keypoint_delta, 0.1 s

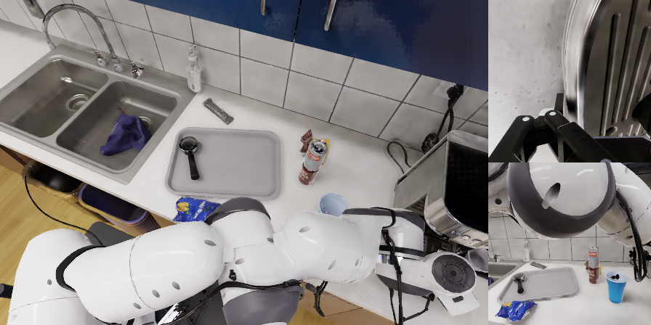R 547 853 155, 44 89 16, 37 -34 86, 69. Camera 1003, 0 84 54, 100 0 0

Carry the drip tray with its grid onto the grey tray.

R499498499515486536484514465
